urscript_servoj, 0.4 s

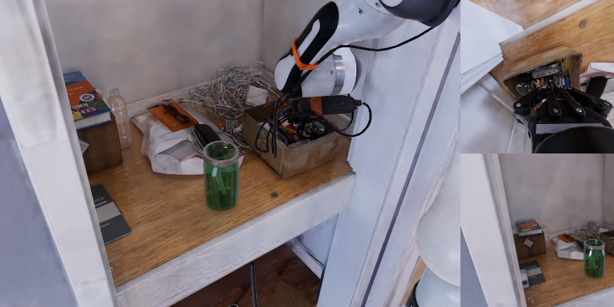R joints -9 20 -13 -128 8 161 -2, 564 -225 122, 21 -9 -97, 42 91 1, 6. Camera -81 509 756, 64 -48 -60, -60 -80 0
servoj([-0.1508, 0.3420, -0.2199, -2.2324, 0.1407, 2.8070, -0.0283])
rq_move(236)

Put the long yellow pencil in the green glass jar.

servoj([-0.1063, 0.2454, -0.2632, -2.2187, 0.0475, 2.6772, 0.0783])
rq_move(255)
